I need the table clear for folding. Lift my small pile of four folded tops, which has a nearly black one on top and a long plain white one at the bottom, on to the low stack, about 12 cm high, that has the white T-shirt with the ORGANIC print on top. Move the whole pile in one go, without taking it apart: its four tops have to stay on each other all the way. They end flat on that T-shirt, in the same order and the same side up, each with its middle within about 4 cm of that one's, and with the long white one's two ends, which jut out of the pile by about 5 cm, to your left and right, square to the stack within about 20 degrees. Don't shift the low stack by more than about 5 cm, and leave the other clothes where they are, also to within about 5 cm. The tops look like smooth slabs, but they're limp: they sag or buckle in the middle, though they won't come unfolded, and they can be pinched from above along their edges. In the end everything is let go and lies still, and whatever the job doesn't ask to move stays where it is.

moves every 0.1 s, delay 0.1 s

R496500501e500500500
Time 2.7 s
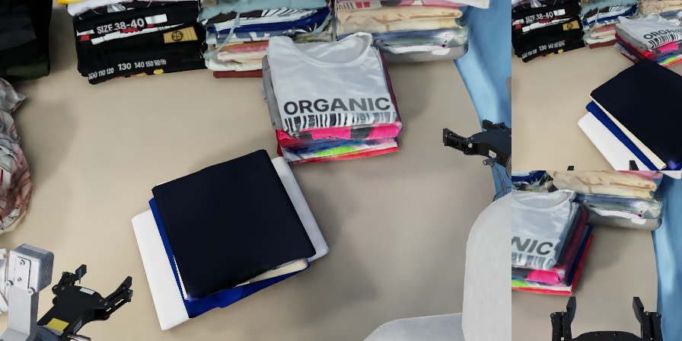C561 R598680375482558579597500523071e624674251 L443683308526558577595496471070e480653197

R485498502502498501500e500500502
R469496503503496502500e500500503
R457496502504495503500e500500506
R445494500505494504500e500500507
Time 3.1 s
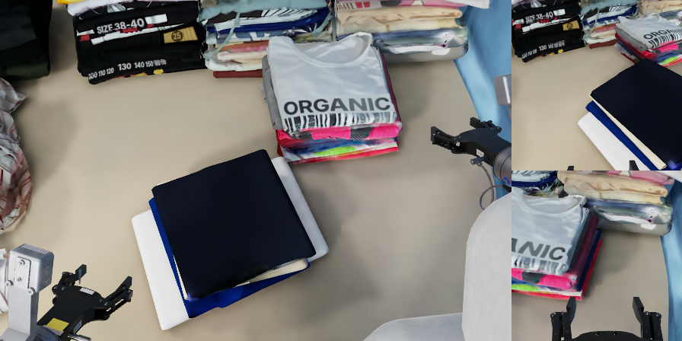C561 R587678376477554581596501526071e624675253 L443683308526558577595496471070e480653197

R438496495504494505500e500500508
R433498489503494506500e500500509
R432501482501495506500e500500509
R434505475499496506500e500500510
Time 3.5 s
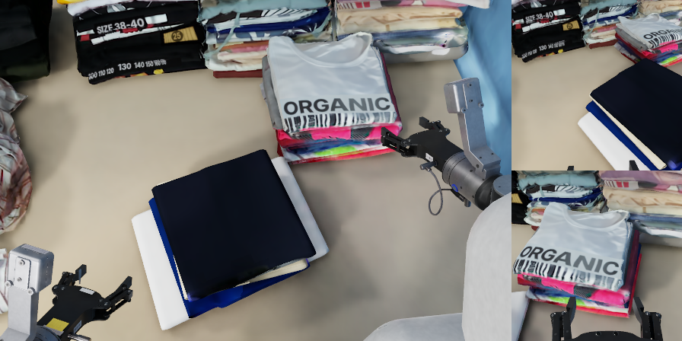C561 R561678373468548581594508532071e624675256 L443683308526558577595496471070e480653197

R439509469497496506500e500500509
R447514465495497505500e501500508
R456518463494498503500e501500508
R464519464493498502500e501500507
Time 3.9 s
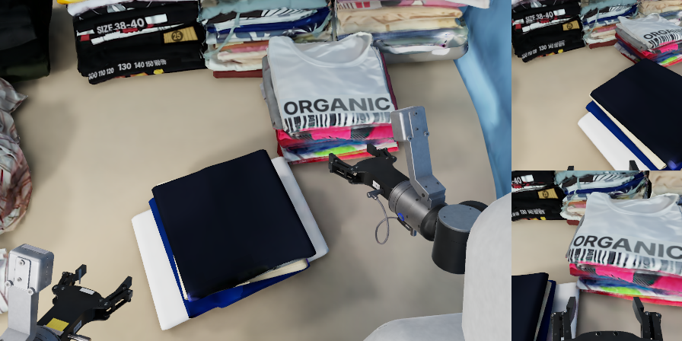C561 R542682361462550578593517534071e624675259 L443683308526558577595496471070e480653197

R473518467494499501500e500500506
R482514475495499500500e501500505
R489509484497499499500e500500503
R497502495e500500502
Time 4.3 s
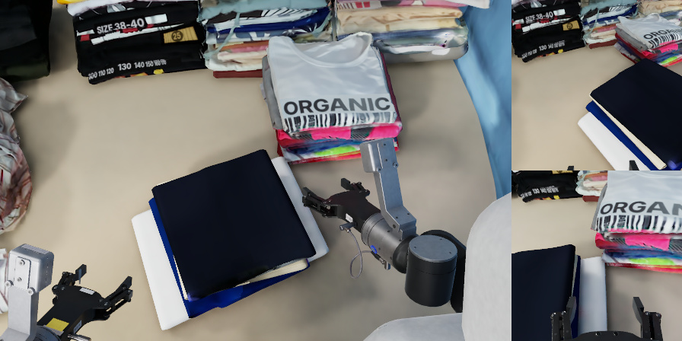C561 R532689349461556573592521533071e624675261 L443683308526558577595496471070e480653197

R499501498
R500500500
hold
hold
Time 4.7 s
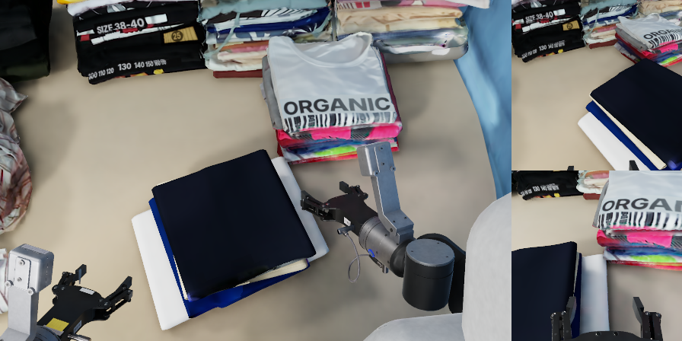C561 R531689348461556573592521533071e624675261 L443683308526558577595496471070e481653197

R499504500500500500464 L502504504501496499463
R498508500500500500464 L504507508501492498463
R496515499500499500475 L509513514502486496476e523505499
R495520498501499501493 L511516519503482495494e533509502
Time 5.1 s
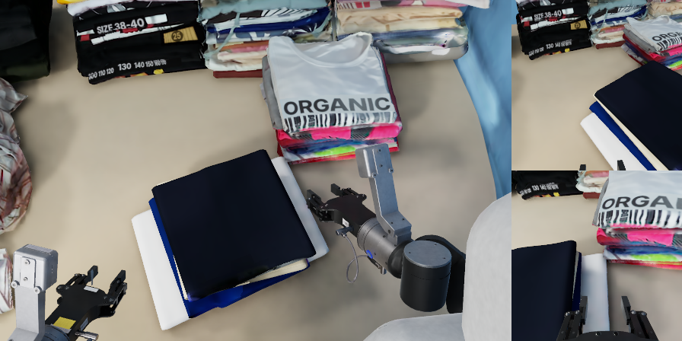C561 R531691349461556573592521533039e624675261 L443685311520557580598495480037e486655198

R495525498 L517522520503480494500
R495528496 L516521525505478495500
R494528497 L518522527506477494500
R494528498 L517524527507477494500e544506516
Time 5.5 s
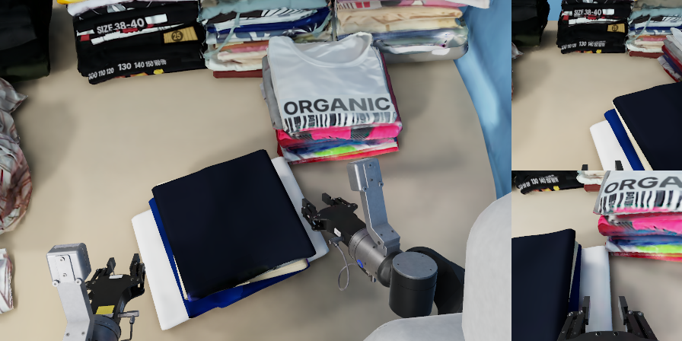C561 R529700348460555574592521534035e625674261 L446694319496553585599490511034e503660202

R495525500 L513529524506483495500e524502510
R496521501 L511537518503489496500
R497515502 L504532513502493498500
R497511502 L503525510e486504501
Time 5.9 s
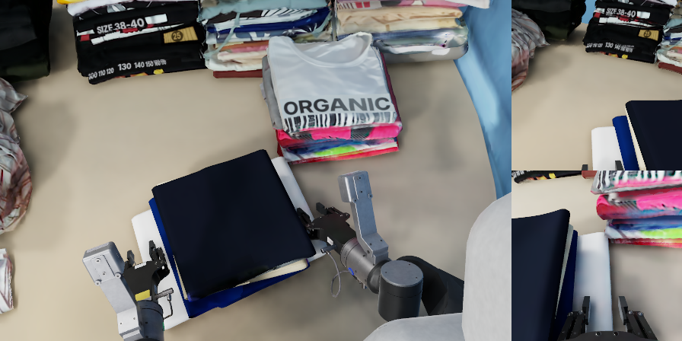C561 R527710348460555573592521534035e624674261 L450706327479547585593483533034e513662207

R498507502 L499517506e478501494
R498506501 L501513503
R499505499 L502508501
R500505498 L502507500e494500498
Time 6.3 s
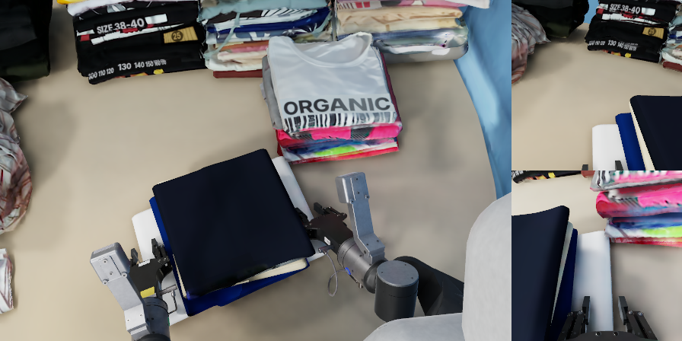C561 R527711350460554574592522534035e624675261 L449711330477546586593483534034e509663207

R500504498 L503507499e495499497
R500504498 L503507498
R500504498 L503506498
R500504498 L503506498
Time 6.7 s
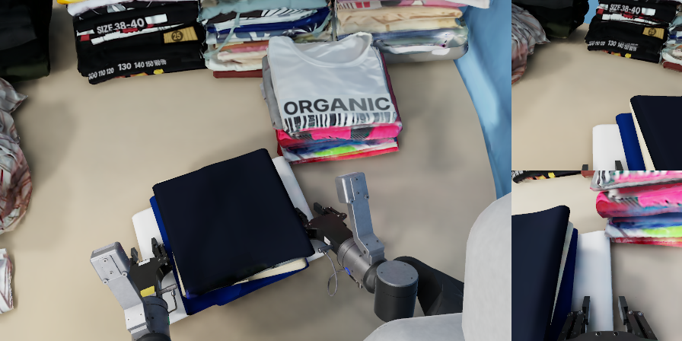C561 R526712350460554574592522534035e624675261 L449711330477546586593483534034e508663207

R500504498 L503506498
R500503498 L503506498
R500503498 L503507498
R500503498 L503506498
R500503498 L503506498
R500503498 L503506498
R500503498 L503506498
R500503498500500500465 L503506498498500499466
R500503498500500500465 L503506498498500499466
R503504499499500499478 L499507496498500499479
R503504499499500499491 L503507497498500499491
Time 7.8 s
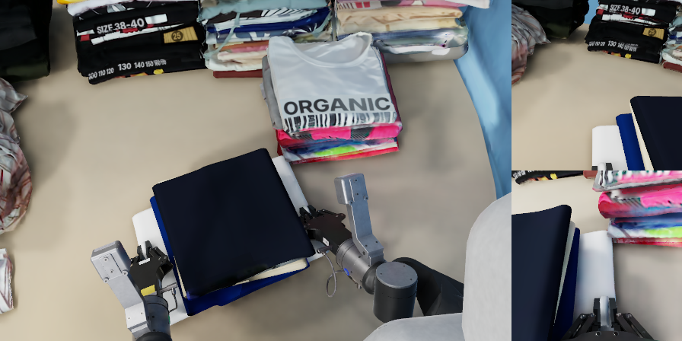C561 R526711349459554574591522534010e623675261 L449710331477546586593483534010e507663207

R503504499499500499491 L502507497498500499491
R502504499500500499491 L502506497499500499491
R502504499 L502507497
R502504499 L502507497
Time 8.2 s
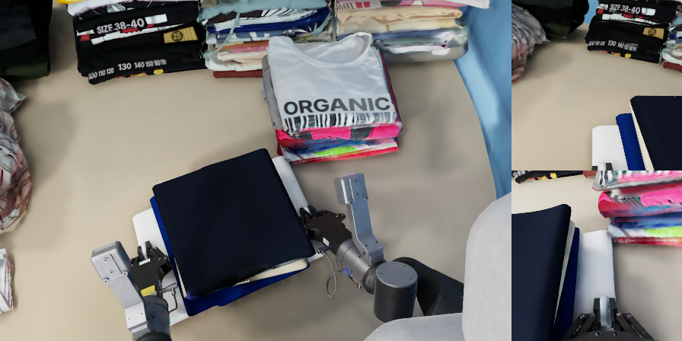C561 R526712349459554574591522534010e623675261 L449711331477546586593483534010e507663207

R502504499 L502507497e489497494
R502504499 L502507497e489497494
R502504499 L502507497
R502504499 L502506497
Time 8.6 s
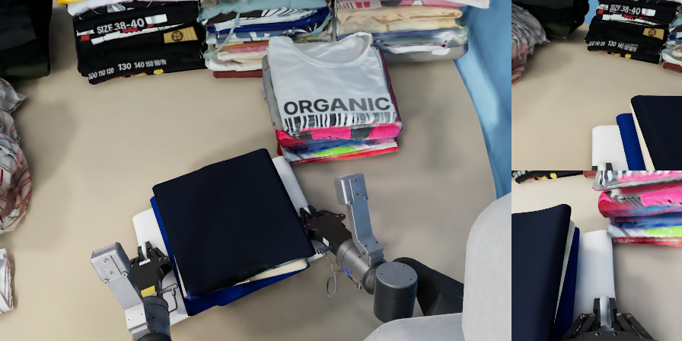C561 R526712349459554574591522534010e624675261 L449711331477545586592482534010e505663205

R502504499 L502506497
R502504499 L502506497
R502504499 L502506497
R502504499 L502506497
R502504499 L502506497
R502504499 L502506497
R502503499 L502506497
R502503499 L502506497
R502504499 L502506497
R502497499 L503499497
R502490499 L503492498
R497475499 L503479499e485492488
R491463499500501501491 L503466502e480491486
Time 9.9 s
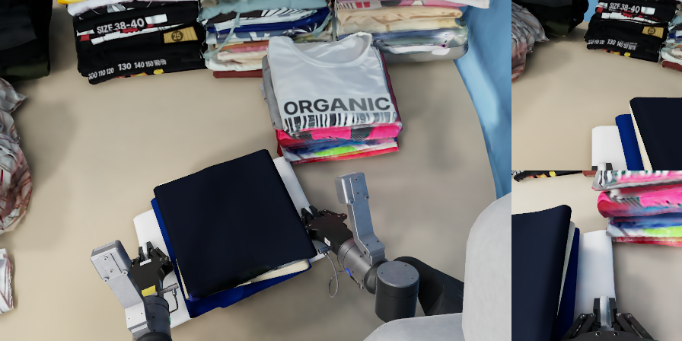C561 R527710349460555573592521534010e623675261 L450709330478547585592482534010e504662204

R485454501 L499458504
R480450502501500503491 L495456504
R481456503502500503491 L490462503e481496496
R485464504502500503491 L487469503e478496496
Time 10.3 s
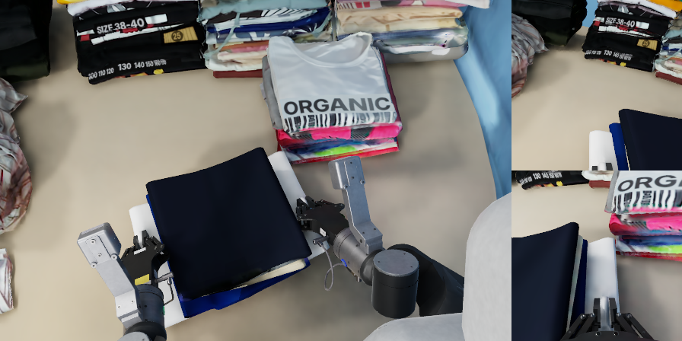C561 R522696348461557573592520533010e618676262 L450695331479548585592481534010e499660201

R492479504 L490481502
R496487504502501502491 L493489502
R499492504 L495493501
R500492503 L495493501
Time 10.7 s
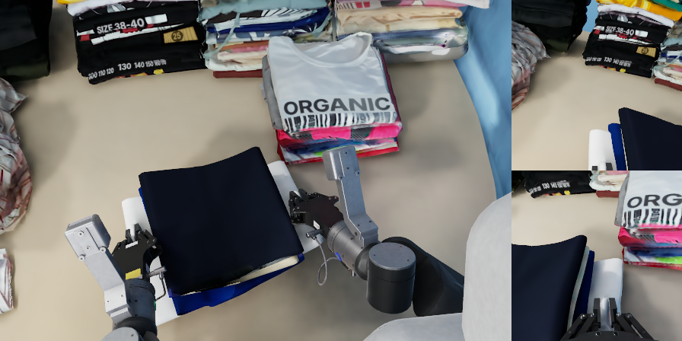C561 R519691348461556573592521534010e614676263 L448691331479548585592481533010e494659200

R500493503 L495493501
R500493503 L495494501
R500494503 L496495501
R500496502 L497496501
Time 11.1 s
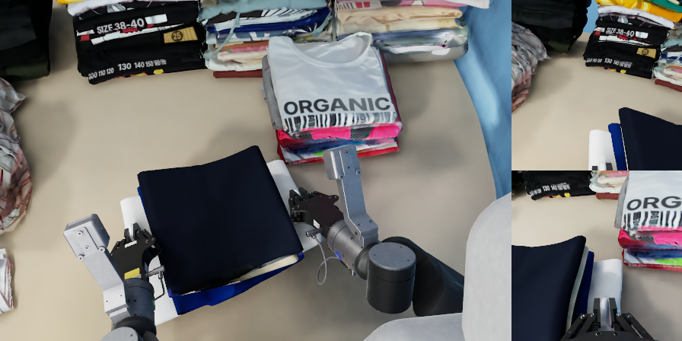C561 R519690348461555573592521533010e614676263 L448690331479548585592482533010e494659200

R500498502 L498497501
L498498500
L499499500
hold
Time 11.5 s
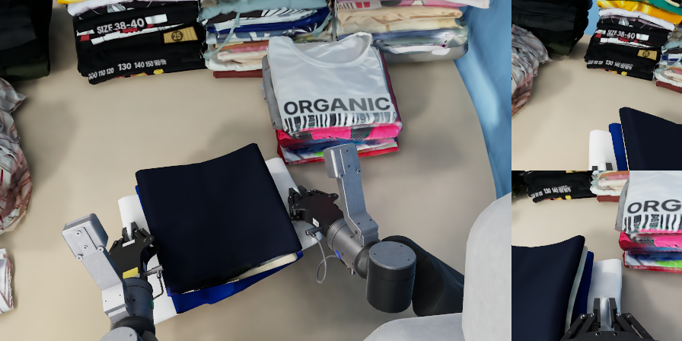C561 R519689349460555574592521533010e613676263 L447689331478547585592482534010e494659200

hold
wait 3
R498490502 L498491501
R496480504500499500491 L496481502
R485466514501497501491 L487468507500498501491
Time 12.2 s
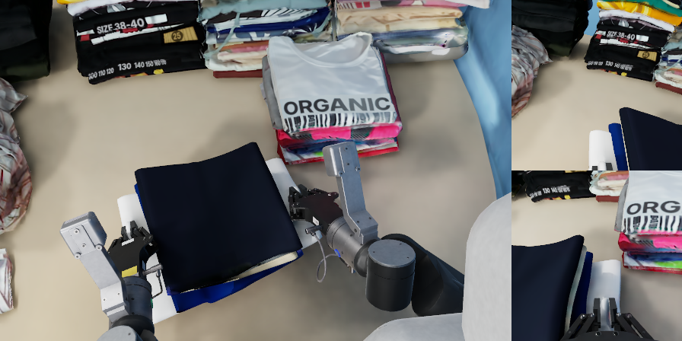C561 R519686349461555573592521534010e610676266 L447686331478547585592482534009e492660202

R477460523501496501491 L480461511500496501491
R467453534501494501491e464488547 L471453518501494502491e477521535
R461451540501493500491e462480559 L466451522501493502491e472523547
R472448550503496499491 L475451536501496502491
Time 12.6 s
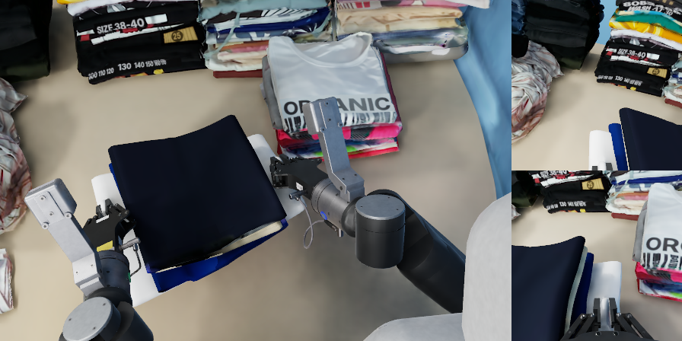C561 R506671361454556569589521541010e599672279 L436670337471549582589483542009e486666216

R486450555 L486452549
R512462552502505500491 L509461561502505501491
R531471547501509500491e509481535 L525470566501510502491e469499563
R544483539500511499491e522486529 L537483564500512502491e470492550
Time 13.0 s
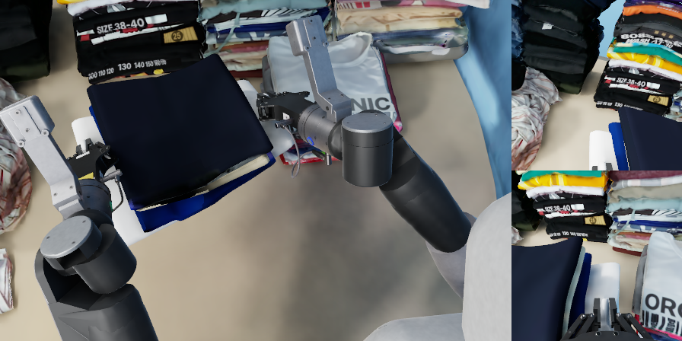C561 R509656380458556571591521537010e592664294 L438655359474548584591484538009e476672243

R550486536503512498491 L540488561500513502491
R553491531502513498491 L545493559499513501491
R554494528501513499491 L546494558499513502491
R554494526500513499491e523495510 L548495556499514502491e480480540
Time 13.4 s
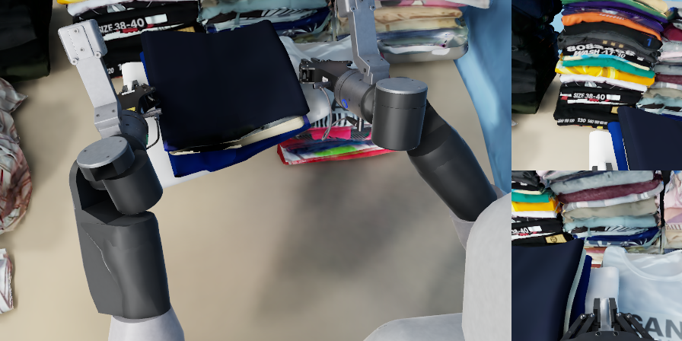C561 R529652393472555579596518521010e599661301 L455652383488548587597487521009e469667262

R555496524500514499491e524494511 L549496555500514502491e479477539
R555494524501513498491 L549497553499513503491
R556495522501513498491 L552497552499513502491
R557496518501513499491 L556496548500513501491
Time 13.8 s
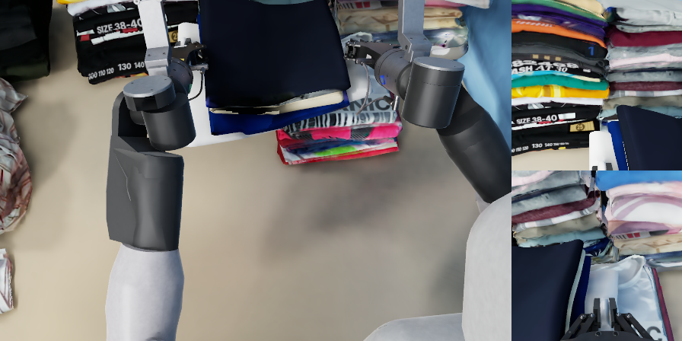C561 R548651401486556582598517505010e606660303 L473651402502548588599488504009e465661276

R559497515500512499491 L558497544500512501491
R558503509500511499491 L557503536499511501491e508480533
R555507504500510499491 L556506528499510501491e510483527
R538525501500507499491 L537524517499507502491
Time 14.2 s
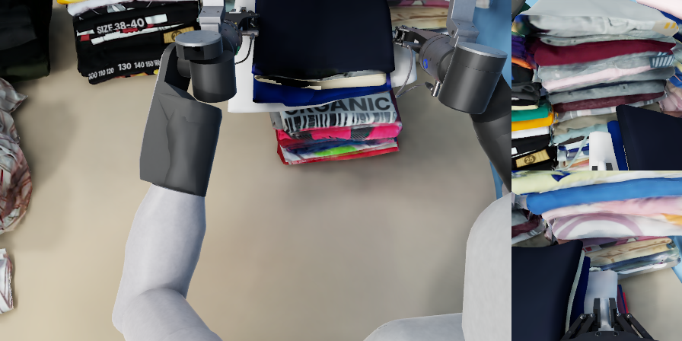C561 R570650406500555583598517489010e612661301 L497650419516547587599489488009e468653290

R523539500500505499491e510515477 L522539510500504501491
R509549498e505516475 L507551503
R503551498 L502552499
R502548498 L500550497497501501491
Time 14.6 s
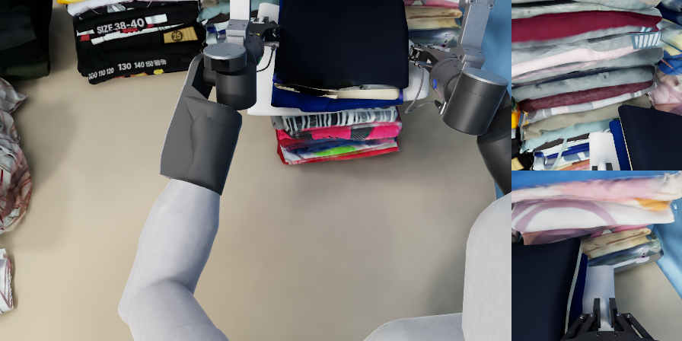C561 R579664407506554584597516483010e617665294 L504662424518545587598490484009e470653291

R502545498 L502550496496502500491
R501538497 L503543497497502499491
R500533497e503506487 L503539496497502500491e506508494
R499526497e500505490 L504530496497502500491e507507496
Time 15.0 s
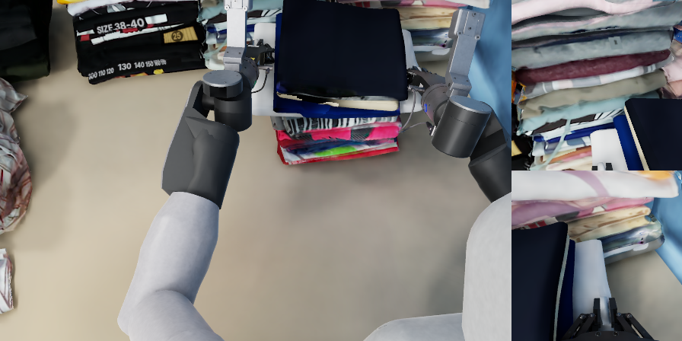C561 R581678407507554584597515482010e621667289 L502677424518546587598491484009e470656289

R497521497 L506523496497501499491
R496512498 L505516496
R496507497 L505512496
R496504498 L506510496
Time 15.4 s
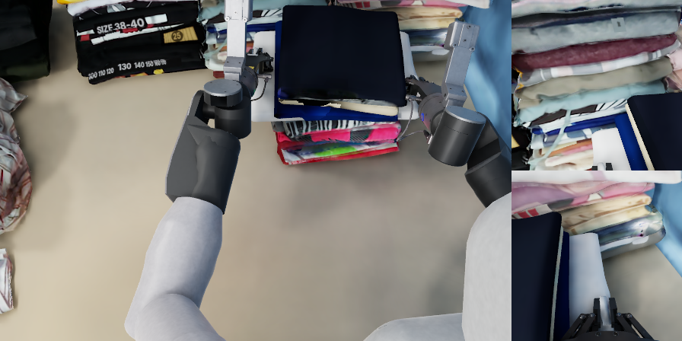C561 R581683407507554584597515482010e621669287 L502682424518546587598491485009e472657288

R496505498 L506510496
R496505498 L506510496
R496504498 L505510496
R496503498 L505508496
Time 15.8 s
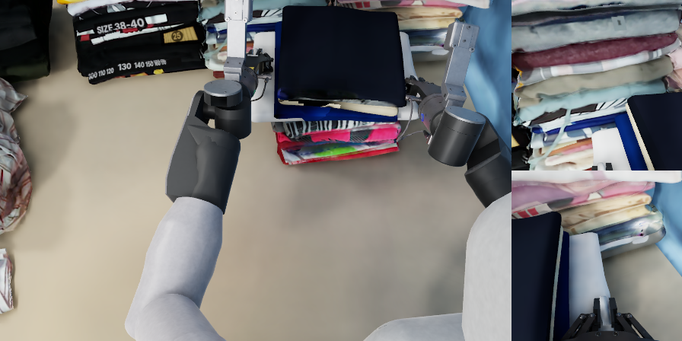C561 R581684407507555583597515482010e621669287 L502682424518547587598491485009e472657288

R497503498 L505506496
R497502499 L505505497
R497500499 L505504498
R497499500 L505503498
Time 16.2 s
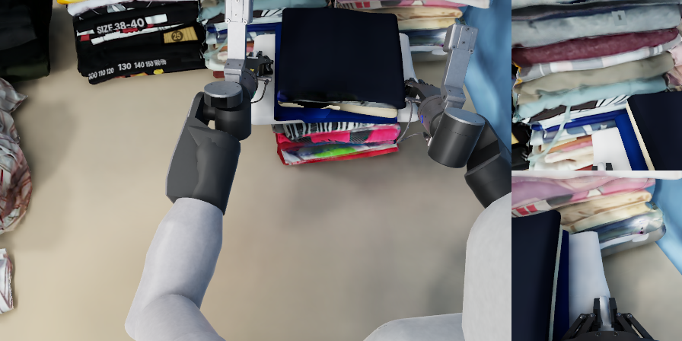C561 R581685406507555583597515482010e621669287 L502684424518547586598491485009e472657288

R497499500 L505502498
R498500500 L505502498
R498500500 L505502498
R498499500 L505502498
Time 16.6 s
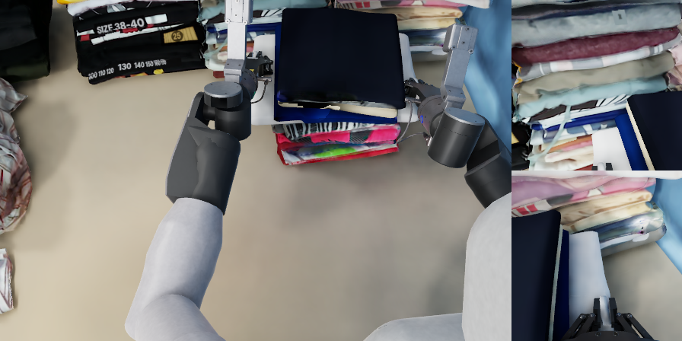C561 R581685406507555583597515482010e621669287 L502684424518547586598491485009e472657288

R498499500 L505502498
R498499500 L505502498
R498499500 L505502498
R498499500 L505502498
R498499500500499501525 L505502498500501499525
R498499500500499501525 L505502498500501499525
R500499500500500500519 L504501499500501499519
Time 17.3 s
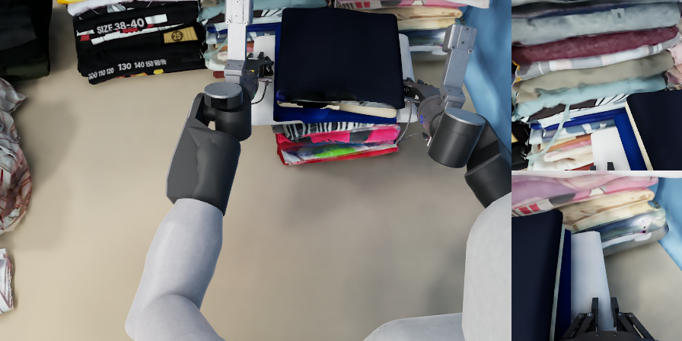C561 R580685406505555583597516484029e621669287 L503684423519548586598490484028e472657288

R503500500500501499505 L501500500500501500505
R502500500
hold
hold
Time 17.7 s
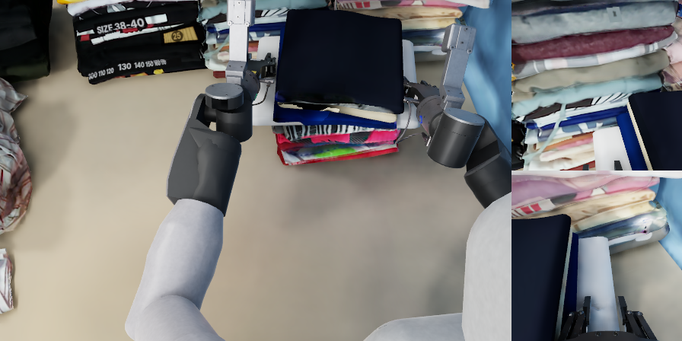C561 R580685406505555583597516483033e621669287 L503684423519548586598490483032e472657288

hold
hold
R505495500502502500500 L494494500
R508489500504504499500 L489487499
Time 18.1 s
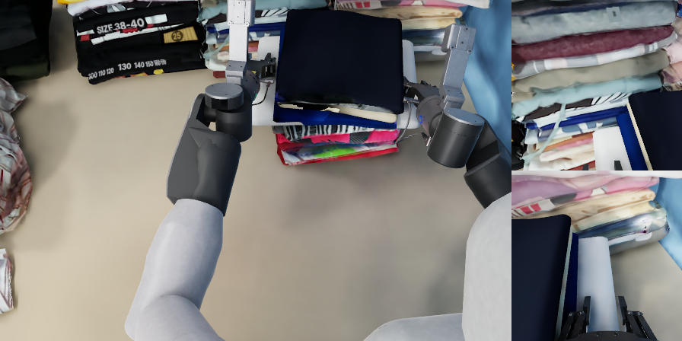C561 R581684406506554584597516483033e621669287 L503684423520548585598490483033e471657287

R513482498507507499500 L479478495
R516477497509509498500 L472471493
R517477496509510498500 L468471490
R517478496508510498500 L468473487
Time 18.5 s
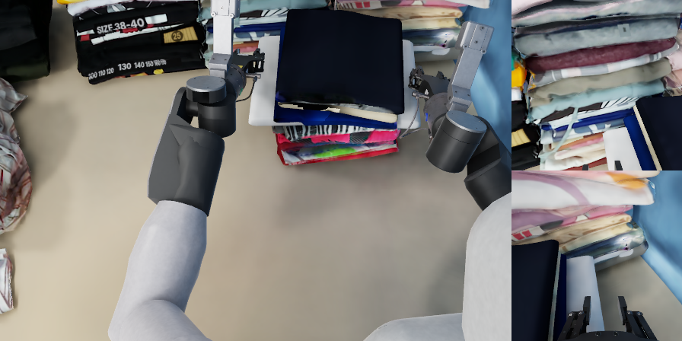C561 R588675406519544588595515472033e620670285 L495676419520548585598490482033e466656285

R513483496506507498500 L473478489
R509487497505505499500e489505493 L479483492
R505494499502503500500e489505493 L489490496
L494494500
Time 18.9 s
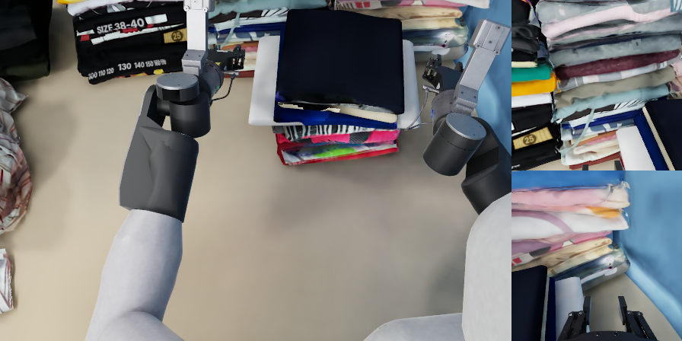C561 R592669405527537589592516465033e618670284 L487670416520548585598490483033e460655281

L497496501
L497496501
L497496501
L497496501
L497497501
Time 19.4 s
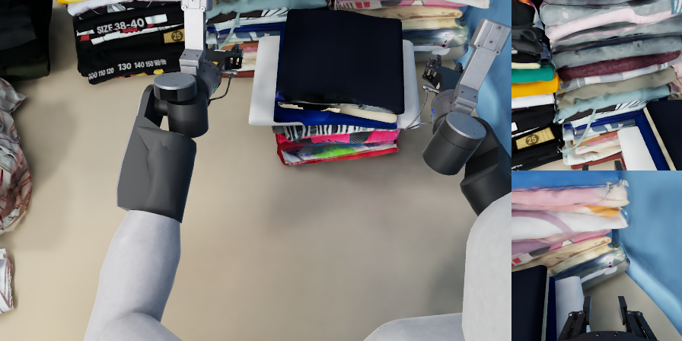C561 R592669405527537589592516465033e617671283 L487670416520548585598490483033e460655281

L498498501
L499498501
hold
hold
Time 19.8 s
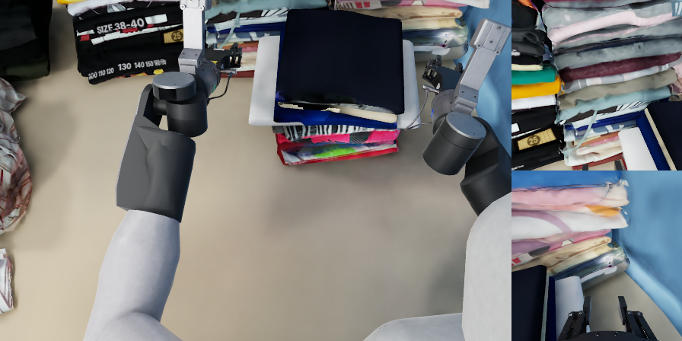C561 R592669405527537589592516465033e617671283 L487670416520548586598490483033e460655281

hold
hold
hold
hold
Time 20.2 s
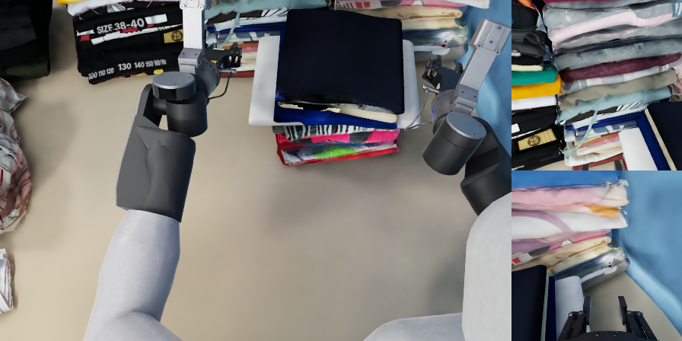C561 R592669405527537589592516465033e617671283 L487670416520548586598490483033e460655281

hold
hold
hold
hold
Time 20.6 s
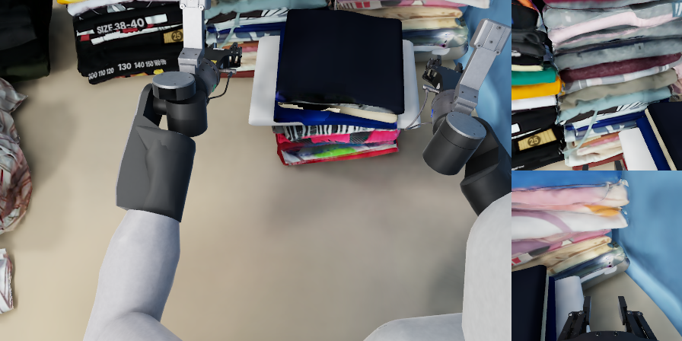C561 R592669405527537589592516465033e617671283 L487669416520548586598490483033e460655281

hold
hold
hold
hold
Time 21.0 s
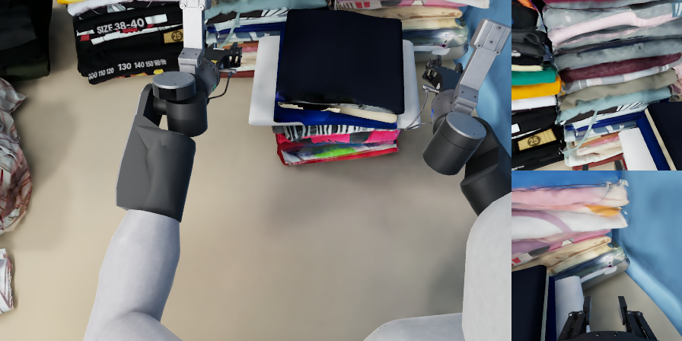C561 R592669405527537589592516465033e617671283 L487669416520548586598490483033e460655281

done
